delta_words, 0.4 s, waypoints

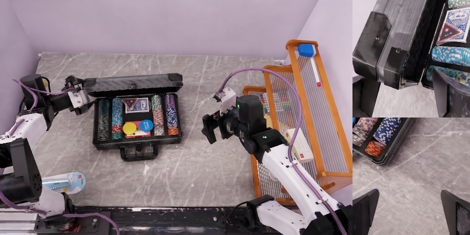R 166 778 450, -48 58 66, 81 0 59, 85. L -262 771 564, 78 22 59, 37 60 -71, 70. Camera 953, 4 86 52, 100 -5 0

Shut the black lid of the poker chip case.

R right 0 open 1 L right 12 down 44 near 58 tipaway 16 cw 8 tipleft 16 close 1
